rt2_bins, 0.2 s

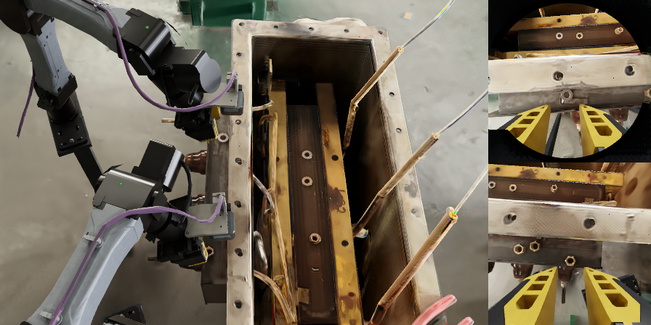R 185 -204 861, 44 -15 -89, -32 -95 1, 31. L 295 26 861, 41 -20 -89, -44 -90 -1, 37. Camera 127 -543 1702, 19 47 -86, 93 -38 0

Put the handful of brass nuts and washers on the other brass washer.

0 132 131 121 128 128 129 157 130 125 121 128 127 127 138
